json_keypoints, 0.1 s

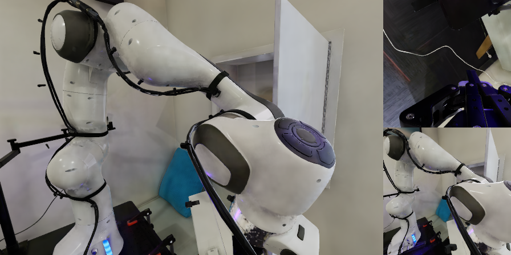R 201 -394 153, 11 43 -90, 42 80 43, 0. Camera -54 -625 519, 58 79 -20, 79 -60 -6
{"arm": {"points": [187.6, -445.7, 260.8, 196.3, -402.6, 148.7, 204.8, -386.4, 157.4]}}

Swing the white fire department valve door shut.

{"arm": {"points": [206.4, -500.8, 254.8, 228.0, -449.2, 148.2, 235.6, -433.7, 159.2]}}
